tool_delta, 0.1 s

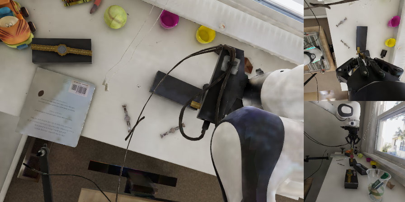R 271 541 41, -5 100 3, 36 -1 93, 16. Camera 709, 21 98 7, 98 -21 0

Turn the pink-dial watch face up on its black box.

R532509496501483500484
